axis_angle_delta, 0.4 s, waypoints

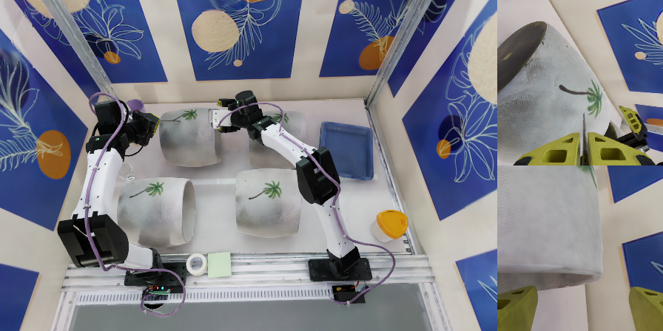R 530 90 203, 58 70 -42, 65 -9 75, 63. L 430 284 290, 76 -34 -54, 38 -44 81, 3. Camera -153 -22 988, 50 1 -86, -2 -100 -2

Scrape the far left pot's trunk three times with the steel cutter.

right position: 0.0 0.1 0.1; rotation: 0.11 -0.78 -0.62 0.5; gripper: 6.4
left position: 1.0 0.2 1.8; rotation: 0.09 -1.00 -0.01 4.7; gripper: 0.0
